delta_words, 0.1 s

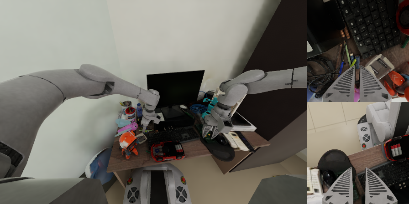R 352 497 350, 0 100 0, -98 0 19, 39. L -84 603 483, -23 97 5, -21 0 -98, 13. Base. Camera 645, 0 54 84, 100 1 0

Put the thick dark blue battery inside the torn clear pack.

R right 0 open 1 L left 1 down 4 near 1 open 1 B500500500
